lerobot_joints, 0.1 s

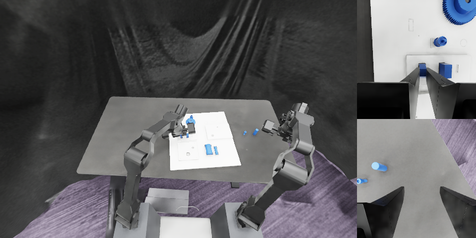R joints -33 107 89 -52 0 0, 358 -485 120, 28 -19 -94, -55 -84 0, 50. L joints -27 123 94 -43 1 -33, 427 27 42, 27 -16 -95, 7 -98 19, 7. Camera -90 22 844, 62 2 -78, 0 -100 -2
{"right_j1.pos": -33.2, "right_j2.pos": 107.0, "right_j3.pos": 88.6, "right_j4.pos": -51.9, "right_j5.pos": 0.1, "right_j6.pos": -0.1, "right_grip.pos": 59, "left_j1.pos": -27.0, "left_j2.pos": 123.0, "left_j3.pos": 94.1, "left_j4.pos": -43.1, "left_j5.pos": 1.4, "left_j6.pos": -32.5, "left_grip.pos": 8}

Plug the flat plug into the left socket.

{"right_j1.pos": -33.2, "right_j2.pos": 107.0, "right_j3.pos": 88.6, "right_j4.pos": -51.9, "right_j5.pos": 0.1, "right_j6.pos": -0.1, "right_grip.pos": 58, "left_j1.pos": -29.7, "left_j2.pos": 123.7, "left_j3.pos": 94.9, "left_j4.pos": -44.0, "left_j5.pos": -5.4, "left_j6.pos": -33.5, "left_grip.pos": 1}
